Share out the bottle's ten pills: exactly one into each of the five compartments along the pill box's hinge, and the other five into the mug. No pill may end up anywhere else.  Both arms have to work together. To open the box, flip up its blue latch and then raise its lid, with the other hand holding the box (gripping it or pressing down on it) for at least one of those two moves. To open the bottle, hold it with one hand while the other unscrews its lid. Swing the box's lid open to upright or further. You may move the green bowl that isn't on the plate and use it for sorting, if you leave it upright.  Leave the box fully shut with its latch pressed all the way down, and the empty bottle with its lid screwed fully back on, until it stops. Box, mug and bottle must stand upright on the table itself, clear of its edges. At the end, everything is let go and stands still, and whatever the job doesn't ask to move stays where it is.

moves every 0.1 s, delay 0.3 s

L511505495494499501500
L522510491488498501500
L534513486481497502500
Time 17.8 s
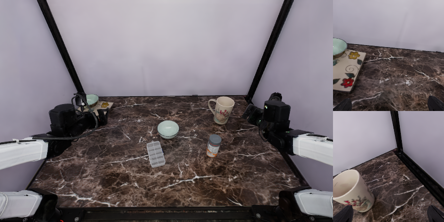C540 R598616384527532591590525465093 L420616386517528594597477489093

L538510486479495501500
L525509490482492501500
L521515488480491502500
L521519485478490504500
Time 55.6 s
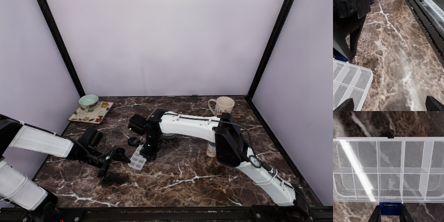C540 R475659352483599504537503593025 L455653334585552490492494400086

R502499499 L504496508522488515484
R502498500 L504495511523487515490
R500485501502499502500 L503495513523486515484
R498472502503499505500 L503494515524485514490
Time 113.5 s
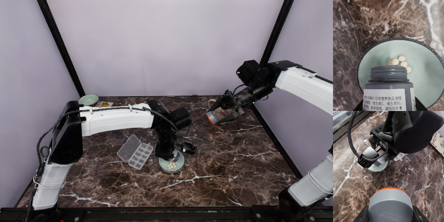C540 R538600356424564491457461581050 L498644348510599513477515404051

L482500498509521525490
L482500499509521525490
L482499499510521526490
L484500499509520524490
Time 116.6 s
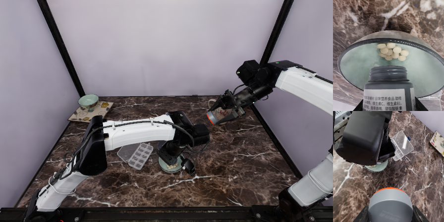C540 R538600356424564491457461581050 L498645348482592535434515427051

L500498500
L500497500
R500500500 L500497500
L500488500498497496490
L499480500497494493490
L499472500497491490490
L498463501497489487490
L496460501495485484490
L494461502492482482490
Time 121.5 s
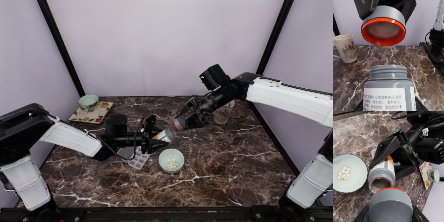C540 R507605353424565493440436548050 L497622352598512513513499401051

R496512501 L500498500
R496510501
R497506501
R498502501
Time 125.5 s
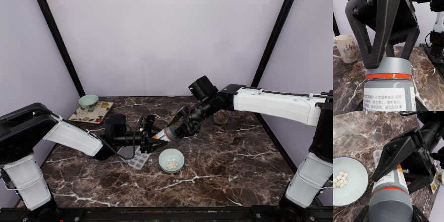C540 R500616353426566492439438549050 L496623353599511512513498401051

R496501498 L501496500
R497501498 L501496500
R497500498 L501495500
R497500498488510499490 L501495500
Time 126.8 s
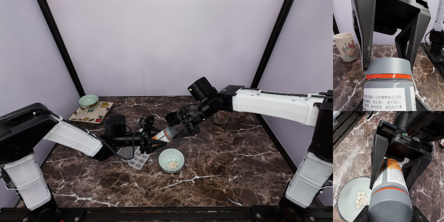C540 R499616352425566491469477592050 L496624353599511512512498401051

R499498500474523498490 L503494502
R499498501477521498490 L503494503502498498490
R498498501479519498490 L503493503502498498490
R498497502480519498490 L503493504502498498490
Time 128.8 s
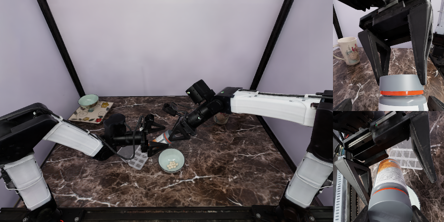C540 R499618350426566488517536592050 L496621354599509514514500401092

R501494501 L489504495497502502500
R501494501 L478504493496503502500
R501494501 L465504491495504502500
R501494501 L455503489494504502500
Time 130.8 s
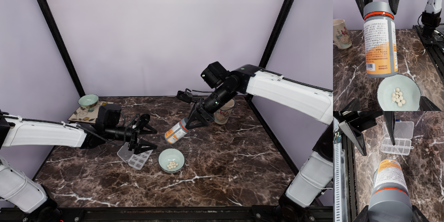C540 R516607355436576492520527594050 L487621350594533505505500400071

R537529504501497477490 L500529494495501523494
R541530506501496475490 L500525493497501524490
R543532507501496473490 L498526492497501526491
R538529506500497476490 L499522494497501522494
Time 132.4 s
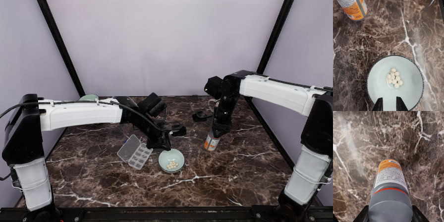C540 R548629363493600500522501598050 L499633347553585499494502400017

R509521497497499493490 L493517498498500504500
R509521496496499493490 L493520497498499504500
R509520495496499493490 L493521497498499504500
R509521495496499493490 L493520496498499504500
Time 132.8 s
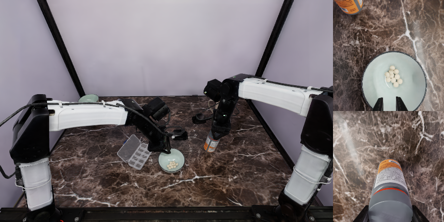C540 R548632364493600501522501598050 L499637347549587499494502400017

R509523495496499493490 L493518497497499504500
R510522495496499493490 L493516496497499504500
R509519495496499493490 L493516496497499504500
R509516496496499493490 L493515496497499504500
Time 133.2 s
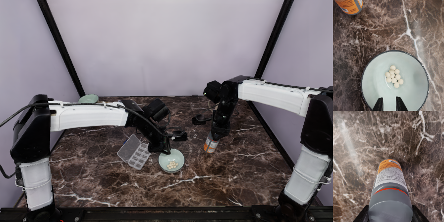C540 R548634364493600501522500598050 L499638347549587499494503400017

R509515495496499493490 L493515496497499504500
R510515495496499493490 L493513496497499504500
R510515495496499493490 L495509497498499503500
R509514495496500493490 L497504499
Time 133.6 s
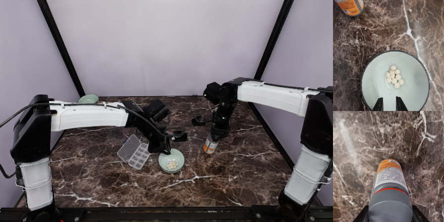C540 R547635364493600501522500598050 L499639347548587499494502400017

R507509496497500495490 L498501499
R506507497498500496490
R505507498498500496490
R505507498498500496490
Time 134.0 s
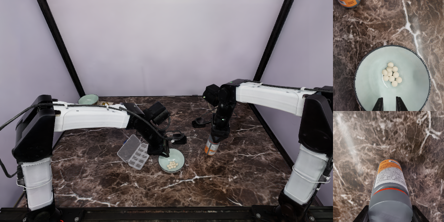C540 R548637363496600500521501598050 L497642346546589498494501400017

R505507498498500496490
R505507498498500496530
R505507498498500496530
R504506498498500497523
R502500497
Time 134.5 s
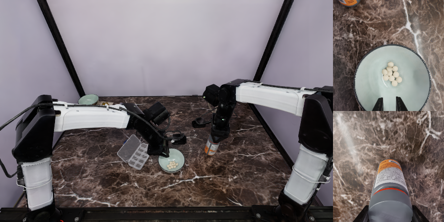C540 R548637363496600500521501598053 L497642346546589498494500400017

R500495498
R499494498
R499494498
R499494498
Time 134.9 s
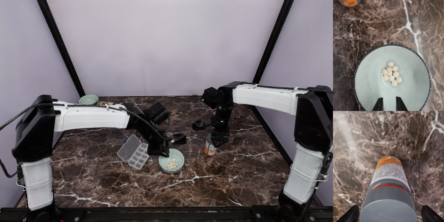C540 R550641363500600498521502598078 L497642346546589498495500400017

R499483498
R499471499
R501459501506504506500
R503451503511509510500
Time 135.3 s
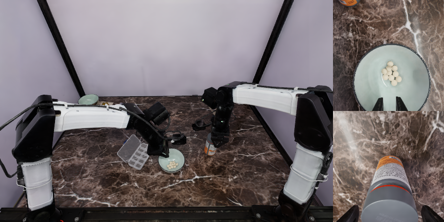C540 R550641363501600497521503598078 L497643346546589498495500400017

R507459501513514514493
R509469501513518516493
R508483501512519517490
R503490506512520519494
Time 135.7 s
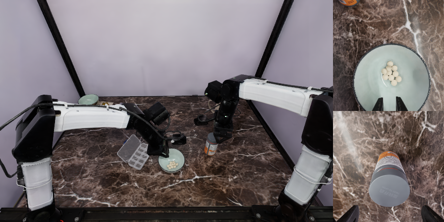C540 R551631363497600503524498597077 L497643346546589498495500400017

R500488511514520520492
R498485514516520521495
R498482515517520522492
R498481515518520522495
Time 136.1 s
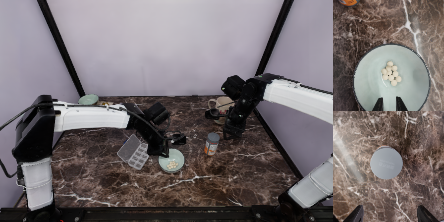C540 R557625360487598514540492591066 L497643346546589498495500400017

R499480516518520522492
R499479517518520522495
R499478518518520522492
R500478518518520523495
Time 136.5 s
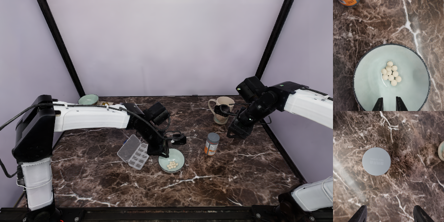C540 R561621359476592531558488581058 L497643346546589498495500400017

R500476518518520523492
R501475518518520523495
R501475519518520522492
R503476519517521522495
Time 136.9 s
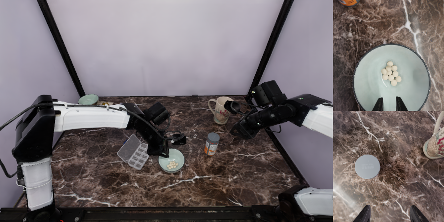C540 R564618360470582548573488567049 L497643346546589498495500400017

R504478520516520520493
R505478520516520519500
R503480519513515514500
R501481518511511510500
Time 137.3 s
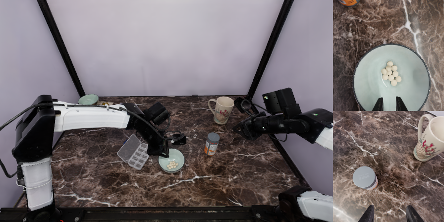C540 R566615360466570563585495552041 L497643346546589498495500400017

R498482517509506507500
R497486515507504505500
R497488513506503504500
R497489512506503504500
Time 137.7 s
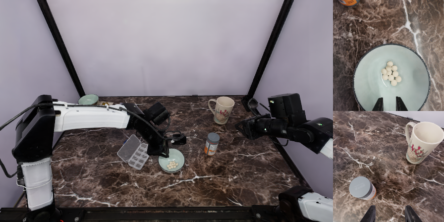C540 R568613361468562571591500541038 L497643346546589498495500400017

R497490511505502503500
R498492509504501503500
R499494506503501502500
R499496503
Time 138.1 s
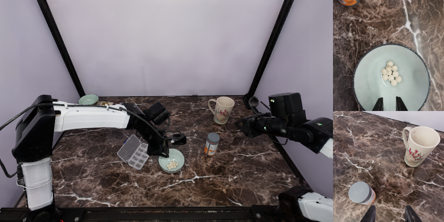C540 R568611363468559574592501539038 L497643346546589498495500400017

R499498501
hold
hold
R500502498
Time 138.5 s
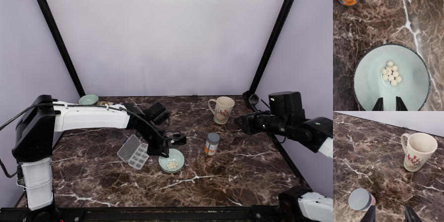C540 R567610365468556576593502538038 L497643346546589498495500400017

R500501498
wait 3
L510503499
L521508498500501500500
L529516498
L533523500
L525524504
L518525506
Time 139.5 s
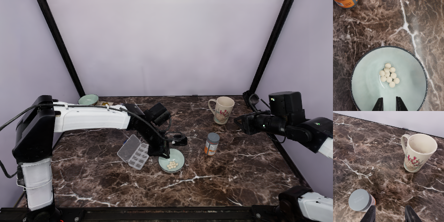C540 R567609365468556576593502538038 L499642344546589497493500400017

L516520509
L517519509501498498500
L515521507
L512521506
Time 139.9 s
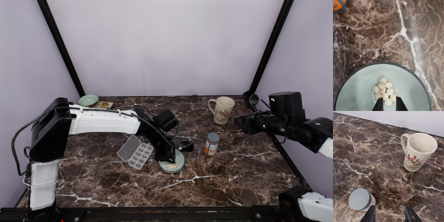C540 R567610365468556576593502538038 L504649343544590495492499400017

L510519505
L508516505
L507518504
L505522503
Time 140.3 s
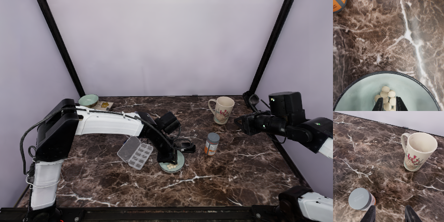C540 R567610365468557576593502538038 L506652344545589496492500400017

L503524503
L502525502
L502522502
L502518502
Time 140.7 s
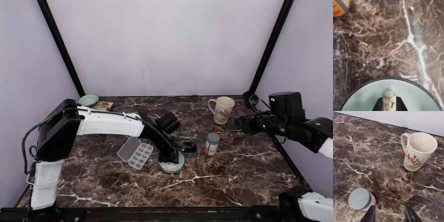C540 R567610365468557576593502538038 L508652344547588497492501400017

L502517502
L502516502
L501516502
L501516502
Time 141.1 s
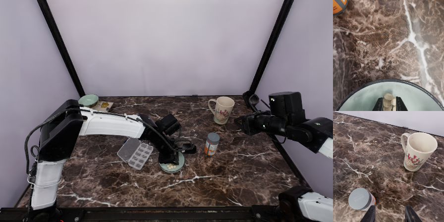C540 R567610365468557576593502538038 L508654344547588497492501400017

L501515501
L501509501
L501503501
hold
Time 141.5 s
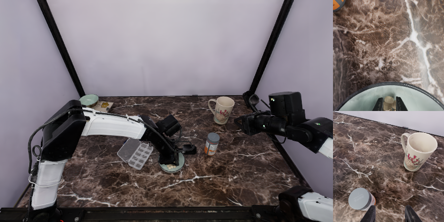C540 R567610365468557576593502538038 L508657344546589497493500400017

hold
L500500501500500500491
L500500500500500500491
L500500500500500500495
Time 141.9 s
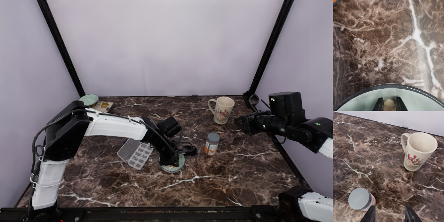C540 R567610365468557576593502538038 L508658345545589497493500400017

hold
hold
hold
L501491500
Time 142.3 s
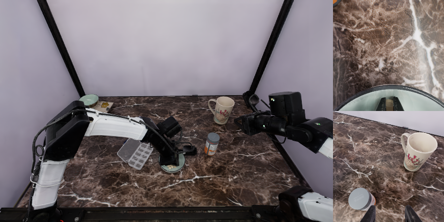C540 R567610365468557576593502538038 L508658345545589497493500400010

L502483500
L500467500500498501500
L499452500500496502500
L492448500500490506500
L485449499500485509500
L479454498499482510500
L477457498499482510500
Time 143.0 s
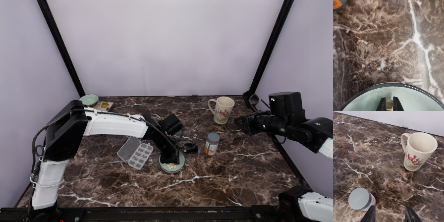C540 R567610365468557576593502538038 L508654345543590497496499400010

L482464499500486506500
L487470500501491503500
L492474500501495501500
L495474500502498499500
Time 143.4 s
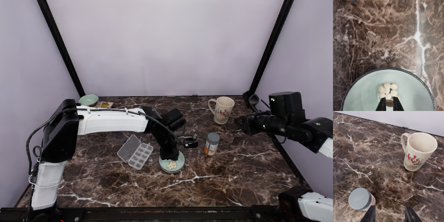C540 R567610365468557576593502538038 L505647345534594501510498401010

L498473500502499497500
L499474500502500497500
L500475501502500496500
L501481501502500497500
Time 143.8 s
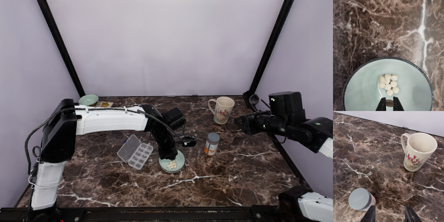C540 R567610365468556576593502538038 L502647345529596502516498401010

L500492500
hold
L499506499
L500506500
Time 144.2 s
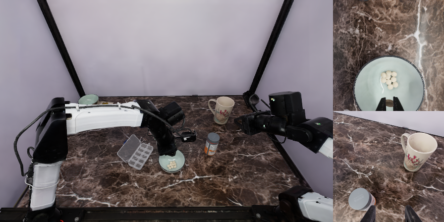C540 R567610365468556576593502538038 L503639345533594505516499401010

L500506500
L500506500
L500506500
L500505500
L500505500
L500505500
L500505500
L500505500
L500505500
L500504500
L500503500
hold
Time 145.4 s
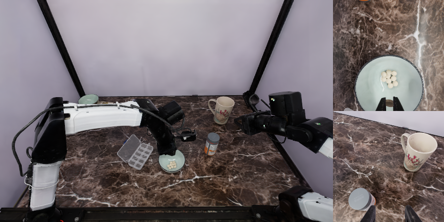C540 R567610365468556576593502538038 L502639345533594505516500401010

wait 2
L487490501501501501500
L473481502
L459481503501502504500
L447479504501503506500
L448477506502503505500
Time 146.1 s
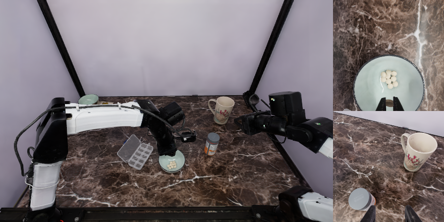C540 R567610365468556576593502538038 L502640345532595504516499401010

L447485505502503506500
L447494503501504507500
L447499502501504507500
L447500503501504507500
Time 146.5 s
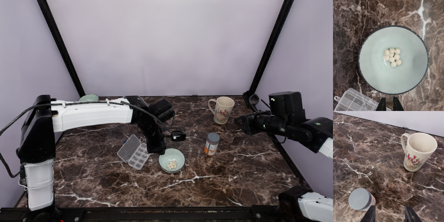C540 R567610365468556576593502538038 L490638346526596504515500401010

L446499504501504507500
L450497503502504506500
L454505503501504505500
L459511501501504504500
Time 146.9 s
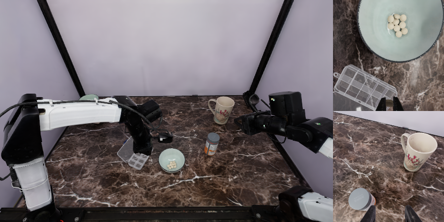C540 R567610365468556576593502538038 L476641347519598502513500401010

L470511501501504502500
L481512503502503500500
L491509505503503499500
L493509505503502498500
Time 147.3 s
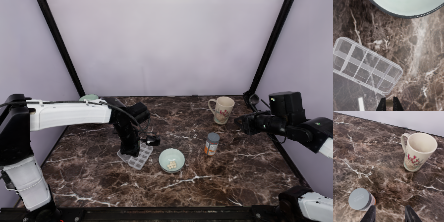C540 R567610365468556576593502538038 L462645347511599500512499401010

L494508504502502498500
L493507504
L495504504
L496504503
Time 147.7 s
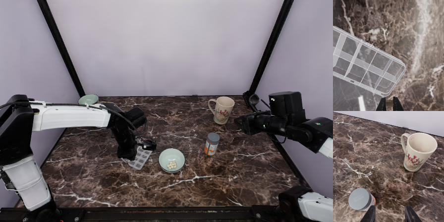C540 R567610365468556576593502538038 L459650346510599500510499401010

L497505502
L496507502
L496508502
L496506502
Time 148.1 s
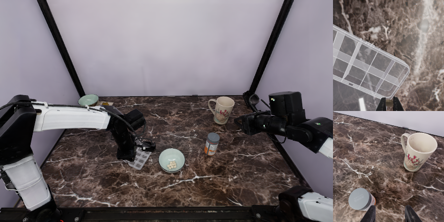C540 R567610365468556576593502538038 L459653347511599501510500400010

L495505501
L495503501
L495503501
L495502500
